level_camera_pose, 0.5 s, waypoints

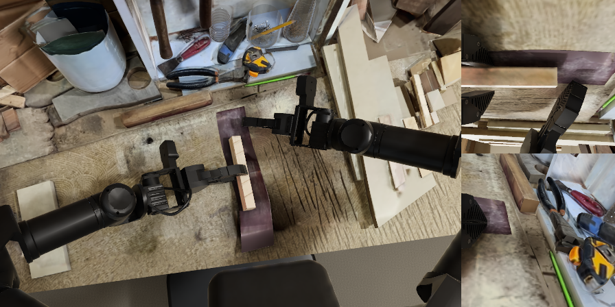R 44 977 359, -71 63 30, 69 71 14, 0. L 23 964 208, 81 53 24, 51 -85 13, 34. Camera 993, 0 96 26, 100 0 0
R511744340429563530569571514000 L506741302581553524551415513034

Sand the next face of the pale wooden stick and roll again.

R512745339429564529570570514000 L504738302563575519573434517052
